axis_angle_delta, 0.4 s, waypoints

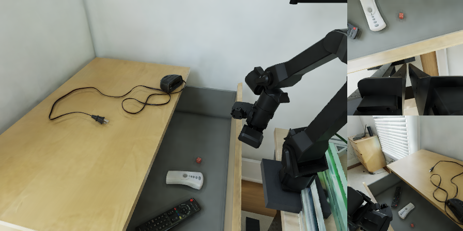R 103 -165 -47, 17 -4 -98, -29 -96 -2, 4. Camera 232 409 472, 16 -77 -62, -98 -20 0

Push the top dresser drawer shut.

position: 1.5 -0.2 -0.1; rotation: -0.65 0.44 -0.61 0.7; gripper: 0.4
